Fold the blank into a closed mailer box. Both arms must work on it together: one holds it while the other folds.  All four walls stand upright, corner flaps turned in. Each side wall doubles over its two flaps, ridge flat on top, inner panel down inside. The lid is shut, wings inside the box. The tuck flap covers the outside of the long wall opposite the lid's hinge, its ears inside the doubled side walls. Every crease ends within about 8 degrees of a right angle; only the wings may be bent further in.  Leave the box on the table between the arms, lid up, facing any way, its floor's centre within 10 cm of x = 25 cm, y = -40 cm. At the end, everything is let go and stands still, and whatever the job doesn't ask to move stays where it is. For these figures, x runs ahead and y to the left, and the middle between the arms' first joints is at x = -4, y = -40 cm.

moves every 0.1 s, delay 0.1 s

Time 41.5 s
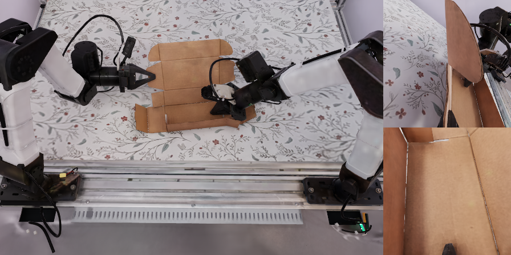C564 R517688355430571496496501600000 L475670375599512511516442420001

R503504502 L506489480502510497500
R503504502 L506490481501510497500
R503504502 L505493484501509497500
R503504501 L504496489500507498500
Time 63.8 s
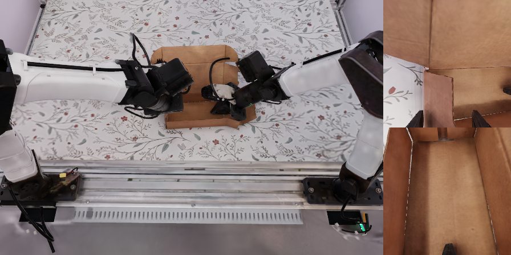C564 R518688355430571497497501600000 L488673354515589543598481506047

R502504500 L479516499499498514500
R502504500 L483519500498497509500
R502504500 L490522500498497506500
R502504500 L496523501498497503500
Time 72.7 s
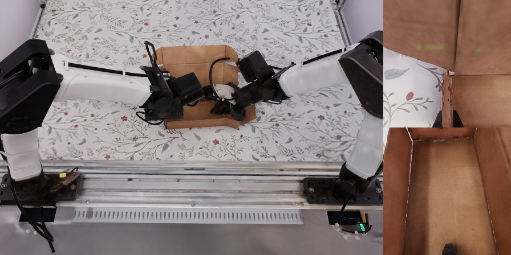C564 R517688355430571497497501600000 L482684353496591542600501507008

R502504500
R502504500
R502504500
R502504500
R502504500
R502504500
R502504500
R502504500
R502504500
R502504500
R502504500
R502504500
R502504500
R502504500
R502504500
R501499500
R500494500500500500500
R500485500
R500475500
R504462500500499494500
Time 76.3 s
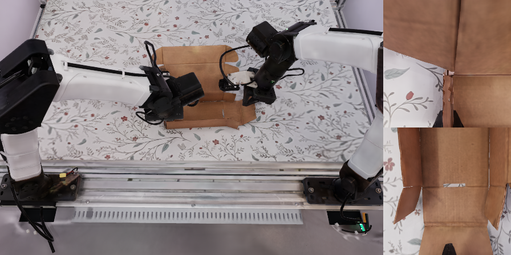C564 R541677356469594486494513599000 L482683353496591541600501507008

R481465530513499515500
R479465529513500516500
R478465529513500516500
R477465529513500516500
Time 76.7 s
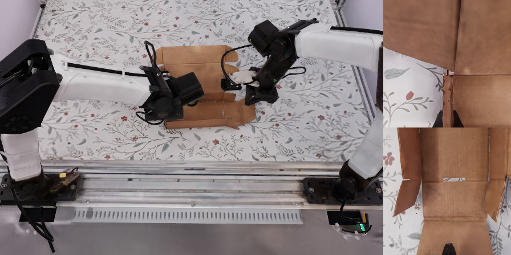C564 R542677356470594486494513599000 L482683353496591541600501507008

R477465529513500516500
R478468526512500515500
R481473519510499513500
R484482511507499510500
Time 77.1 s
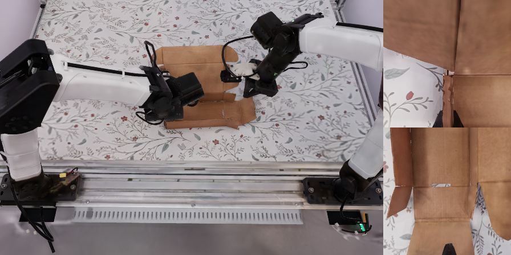C564 R540671361464593492494506600000 L482683353496591541600501507008

R489492506503499507500
R494499503501500503500
R497502501
R500504500
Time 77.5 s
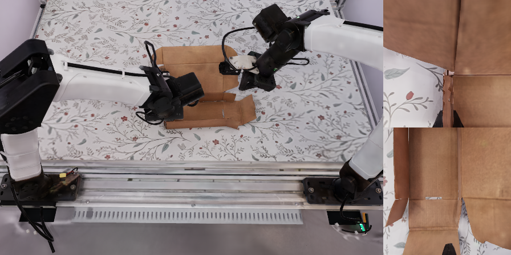C564 R537667363457590496493501600000 L482683353496591541600501507008

R501504499
R501504499
R502504499
R502504499
R502504499
R501504499
R502504499
R502504499
R499510505
R496515511
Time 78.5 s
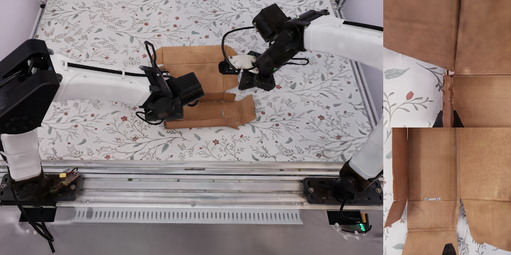C564 R536668364457590496493501600000 L482683353496591541600501507008

R492518518500499499500
R489515524
R491510520503499501500
R495506514503499502500
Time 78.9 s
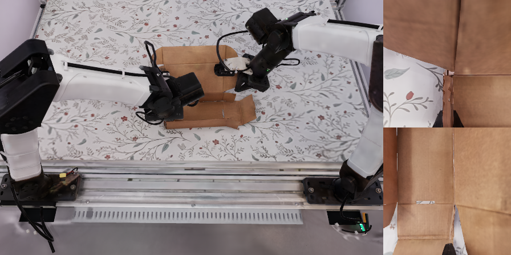C564 R534674367459591493493504600000 L482683353496591541600501507008

R499510508503499502500
R500516506503499501500
R501520503
R503523499
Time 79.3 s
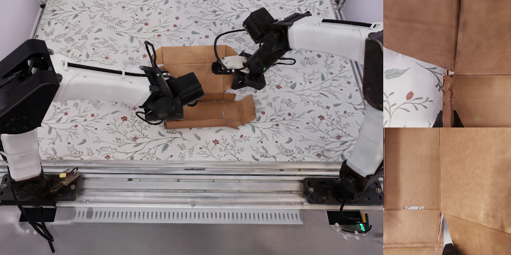C564 R533676370458590495492502600000 L482683353496591541600501507008

R503517494
R503511491
R501506487
R499502484
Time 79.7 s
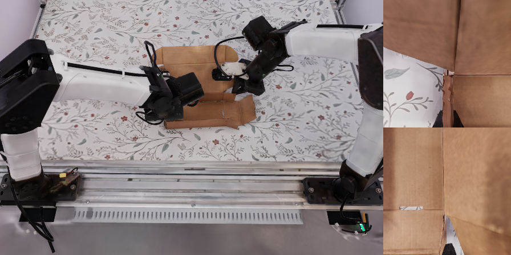C564 R534682368458591494492503600000 L482683353496591541600501507008

R495496486
R489492486504500502500
R485489489504500502500
R484489491504501502500
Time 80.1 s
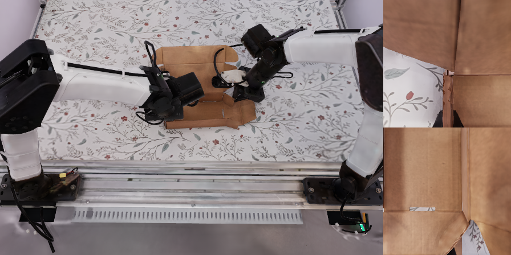C564 R533684364459591492492505600000 L482683353496591541600501507008

R484491494504501501500
R484491497504501501500
R489492499504501501500
R493492501504501501500
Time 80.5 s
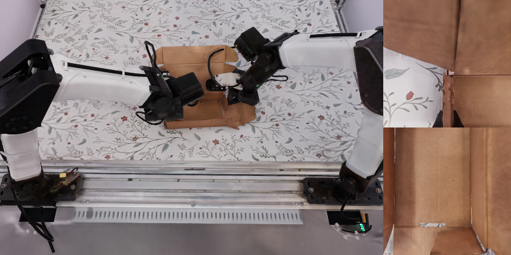C564 R529684361458591492492505600000 L482683353496591541600501507008

R500486500504501501500
R506480497504501500500
R512470485504501500500
R517462473503501500500
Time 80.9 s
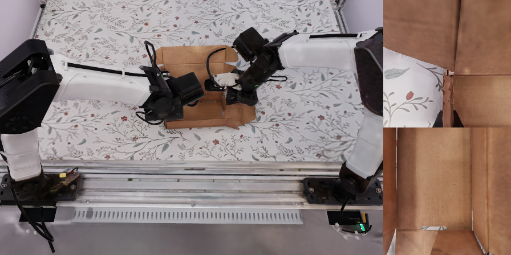C564 R529682360458590493492504600000 L482683353496591541600501507008

R521468461
R520477454
R513493450
R506503449
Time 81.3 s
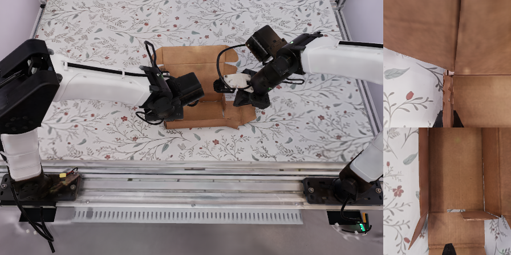C564 R533673351455589496492501600000 L482683353496591541600501507008

R502507466
R500508483
R500512499503503500500
R500517504504502501500
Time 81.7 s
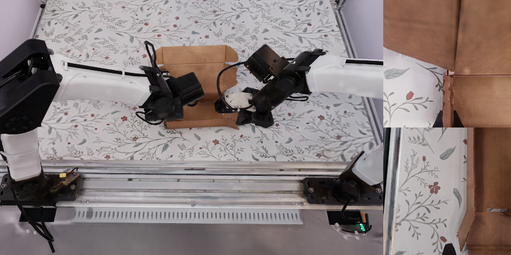C564 R534675339458590492490504599000 L482683353496591541600501507008

R502520504504502500500
R502520504503501500500
R504515508
R505510513
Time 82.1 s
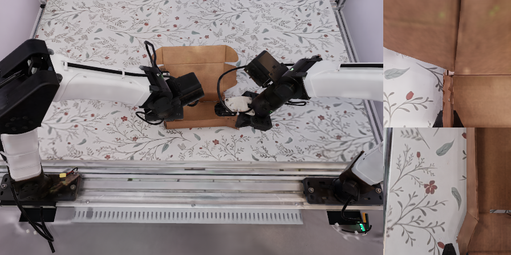C564 R534679339458590493491503600000 L482683353496591541600501507008

R506506517
R506504520
R501501521
R496497522503499501500
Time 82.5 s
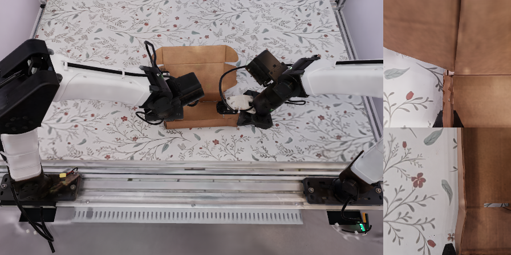C564 R536682343459591494493504600000 L482683353496591541600501507008

R491496519503499501500
R490497516
R488499512
R487499510
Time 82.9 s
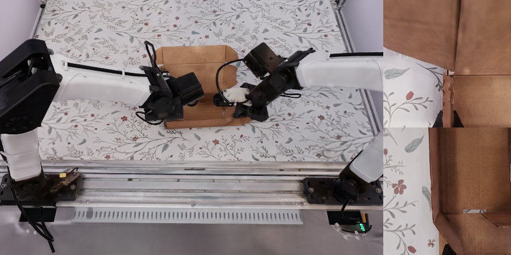C564 R534682349458590496493502600000 L482683353496591541600501507008

R486499506
R485498502
R489498500
R492499498
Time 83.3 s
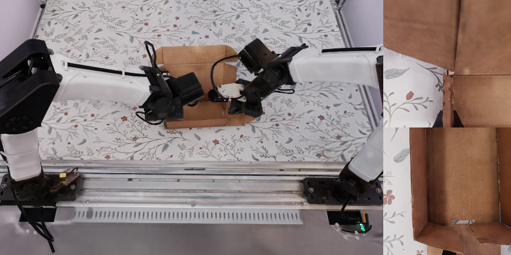C564 R530682351457590496493501600000 L482683353496591541600501507008

R503492503
R511486507
R521472515500500501500
R529460521501499504500
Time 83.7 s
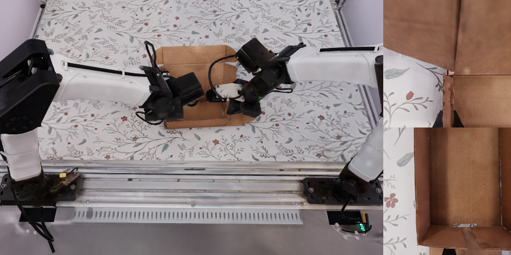C564 R530681351458591495493502600000 L482683353496591541600501507008

R529460517501499506500
R522464507502497506500
R514474495501495505500
R509482491500495504500
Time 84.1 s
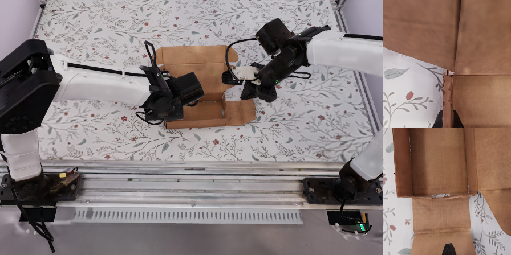C564 R539673359455589497497501600000 L482683353496591541600501507008

R508485493500496504500
R509485496501497504500
R509485497501498504500
R509486496501498504500
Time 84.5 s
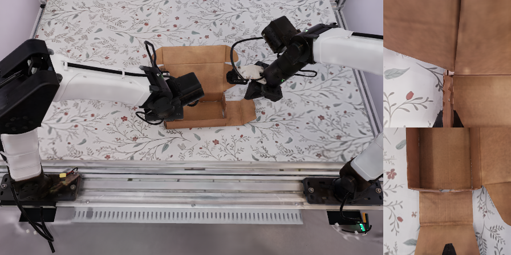C564 R541671358454589495494502600000 L482683353496591541600501507008

R507487495500498504500
R505489495500498503500
R502491494500498503500
R501492494501498502500
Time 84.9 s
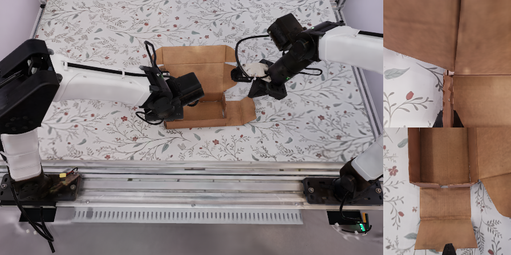C564 R543669358453588495494502600000 L482683353496591541600501507008

R500491495501498503500
R500492495501498502500
R500493496
R501496496
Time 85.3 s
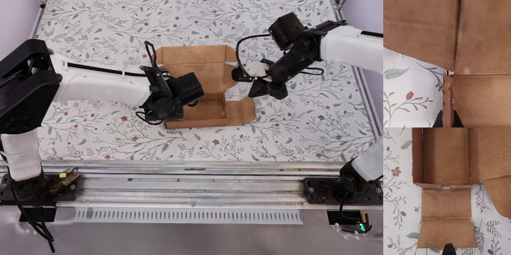C564 R543667358452588495493501600000 L482683353496591541600501507008

R501500497
R501502498
R501502499
R501502500
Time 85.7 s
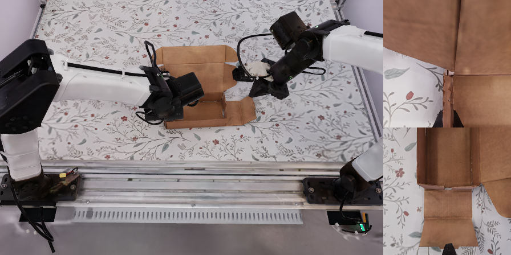C564 R543667357451587495492501600000 L482683353496591541600501507008

R501502500
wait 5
R504502501493517505536
R507504502487534510536
R510504503481549514528
R507497508480557517500
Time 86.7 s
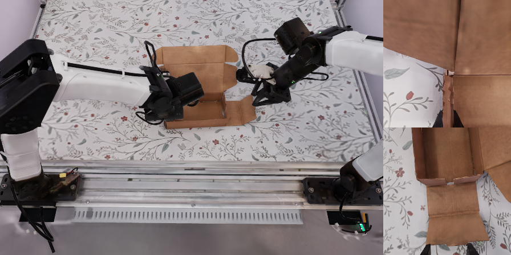C564 R547670355449586495508510599034 L482683353496591541600501507008

R502491514480561518500
R501491516480563519500
R501493517479564520500
R502494517479564520500
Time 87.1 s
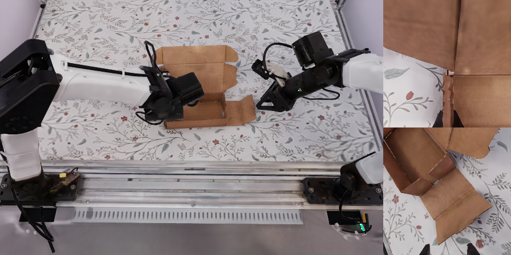C564 R550671354440580509555533576035 L482683353496591541600501507008

R502504520479565519500
R502513522480566518500
R500511522487550513500
R497502521494533509500
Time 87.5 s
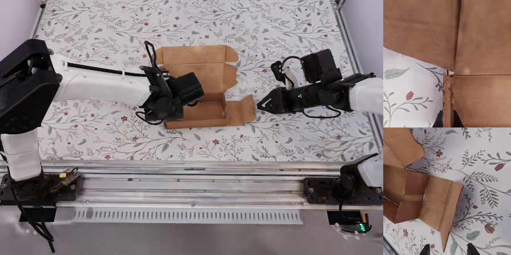C564 R553676353440576525580555525035 L482683353496591541600501507008

R491496524502519506500
R486501521505512503500
R483510515505507501500
R483517511504505500500
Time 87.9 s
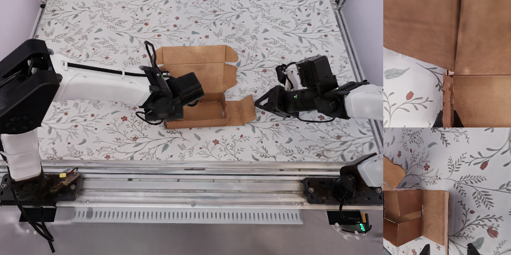C564 R551678355441574532580560507035 L482683353496591541600501507008

R484517511504505500500
R483515513506505500500
R486507514507504501500
R490501513507504501500
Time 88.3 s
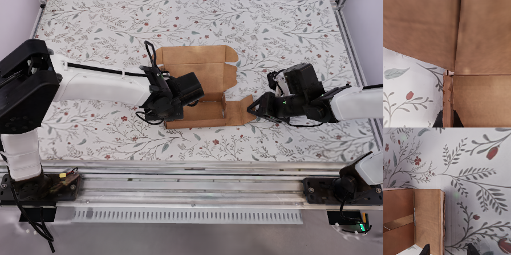C564 R547685354442576531580559505035 L482683353496591541600501507008

R494496513507504501500
R495495512506504501500
R496496510505503500500
R497497509505503500500
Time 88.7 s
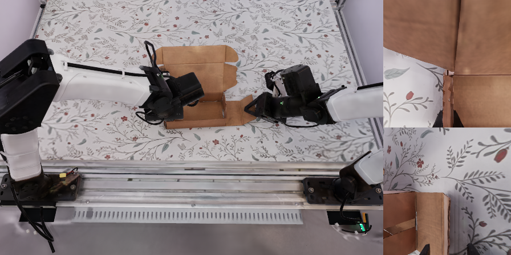C564 R545685356441574533579561505035 L482683353496591541600501507008

R497498508504502499500
R498499506503502499500
R499500504
R500500502
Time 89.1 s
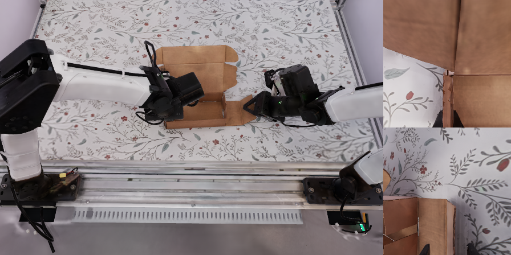C564 R545685357443573536580560505035 L482683353496591541600501507008

R500499502
hold
hold
hold
R499499500499500501465
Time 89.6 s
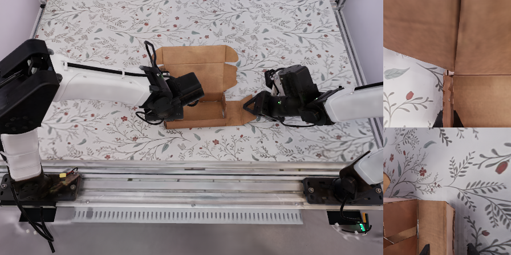C564 R545685358443573537580560505035 L482683353496591541600501507008

R498498500500500501465
R498498500500500501480
R499498500
R499498500
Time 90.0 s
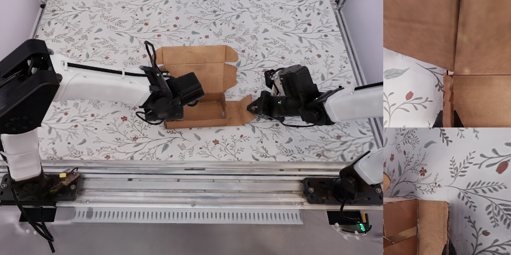C564 R545684358443573537580560505001 L483683353496591541600501507008

R499498500
R499498500
R499498500
R499495501500500498500
R498492501500500496500
R497487500500500492500
R496482500501500490500
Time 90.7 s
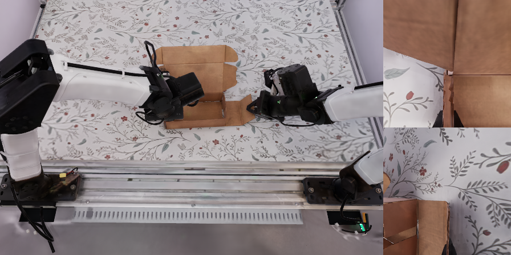C564 R544684357444575537581558505001 L482683353496591541600501507008

R494478500502500488500
R494478500502500486500
R495481498501501483500
R496484497500501481500
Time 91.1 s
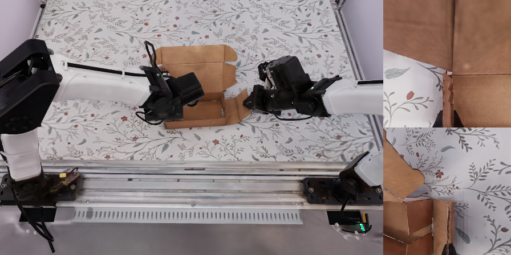C564 R540677358450578538586551507001 L482683353496591541600501507008

R496486497500501479500
R496490497500502478500
R497496496500502477500
R499500496499502477500
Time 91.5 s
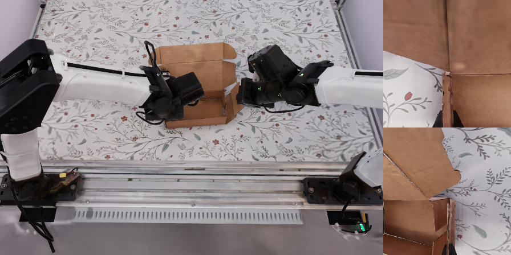C564 R534670358461583539592539509001 L483683354497591542600500508008

R505503497499502481500
R506503497499502483500
R506504497499502484500
R503503497500502485500
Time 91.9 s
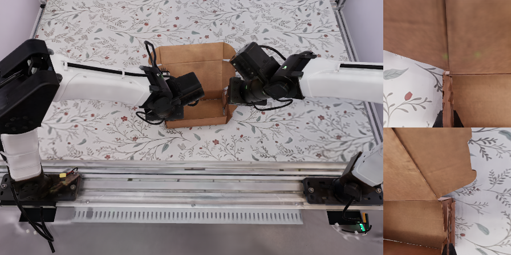C564 R530669357473588540596526509001 L483683354497591542600500508008

R504503498500501488500
R506503498500501489500
R506502498500501489500
R503502498500501489500
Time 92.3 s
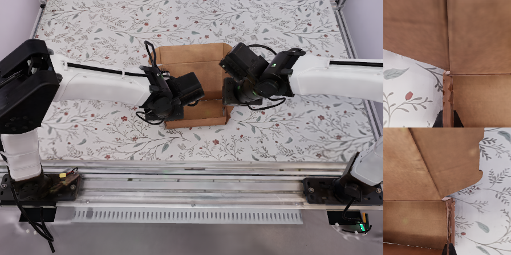C564 R529669357479589540598519508001 L483683353497591542600500508008

R502502498500501489500
R504503498500501489500
R506503499500501491500
R508503499500501492500
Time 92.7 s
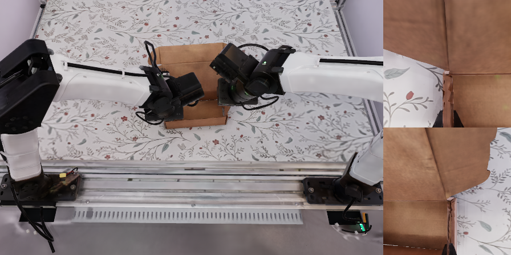C564 R526668357484590540599514508001 L482683353496591541600501508008

R510502499500501494500
R509502499500501494500
R509502499500501494500
R509502500500500494500
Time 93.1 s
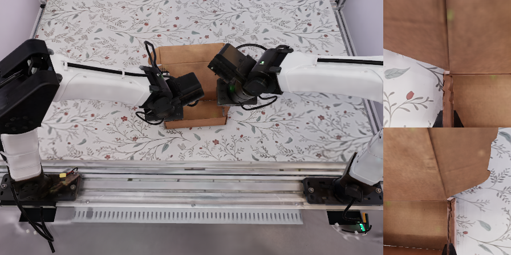C564 R526669357485590540599512508001 L482683353496591541600501508008

R507502500500500495500
R505502500500500496500
R503501500
hold
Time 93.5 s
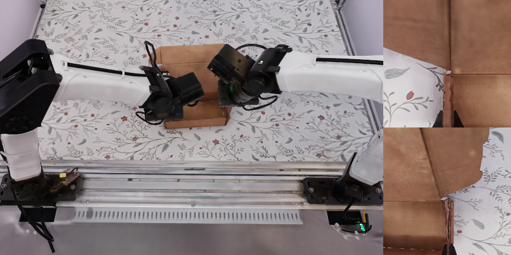C564 R528669356489591540599508507001 L482683353496591541600501507008

hold
hold
hold
hold
R498499501501500501540
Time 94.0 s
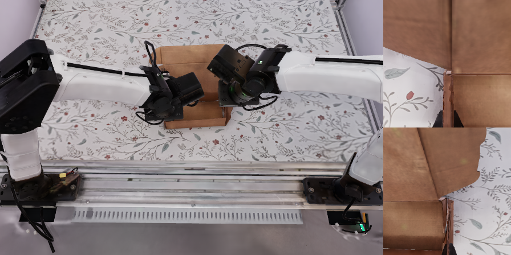C564 R529669356491591540599507507001 L482683353496591541600501507008

R497499501501500501540
R495495500500500505537
R492492500500500509508
R485490499499500518500
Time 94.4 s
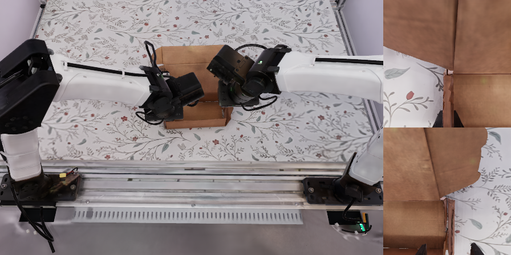C564 R529669356491591540599507507043 L482683353496591541600501507008

R478487498498499526500
R474486496497499533500
R471485497497500537500
R472489500497501537500
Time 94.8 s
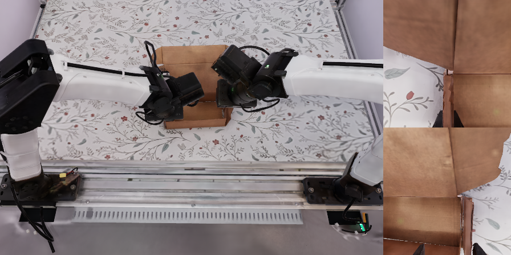C564 R524668355475588539597523509045 L482683353496591541600501507008

R472493501497501536500
R473497501498500531500
R473499501498500527500
R476499502499500521500
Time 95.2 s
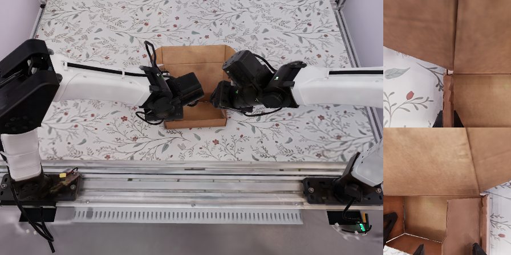C564 R519670354455581537589546506045 L482683353496591541600501507008

R480503503499500515500
R487509502499499510500
R492515499498499507500
R496513497498499506500
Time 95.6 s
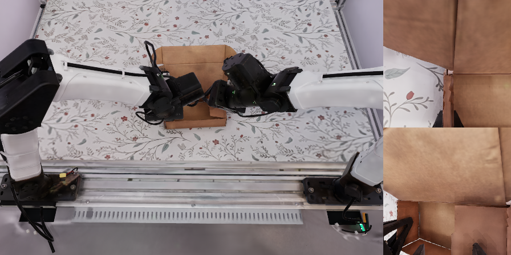C564 R514671356447575539583555506045 L482683353496591541600501507008

R497507497498499506500
R497502498498499506500
R497501498498499505500
R498502496497499505500
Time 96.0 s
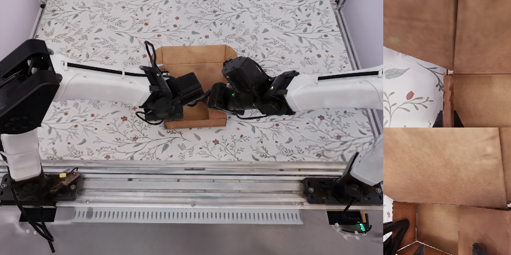C564 R514673356446575540583556507045 L482683353496591541600501507008

R498503496497499504500
R499503496497499504500
R499501498498499503500
hold
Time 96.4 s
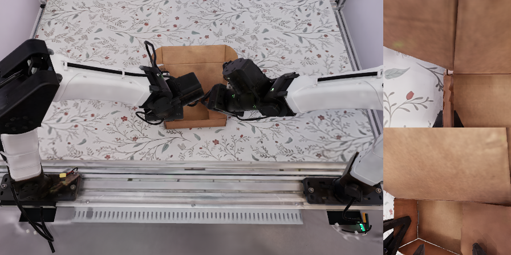C564 R513674355444574537581558506045 L482683353496591541600501507008

R500499502
R501499503
R502500502
hold
